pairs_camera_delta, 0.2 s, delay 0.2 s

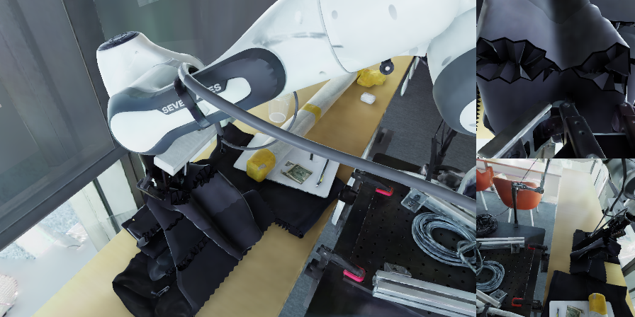R -141 80 715, 12 76 64, -51 60 -62, 31. Camera 747, 0 -72 -69

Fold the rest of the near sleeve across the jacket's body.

position x=-1 y=+1 z=+5 rotation rx=-0.1 ry=+0.6 rz=-0.4 grip=-31
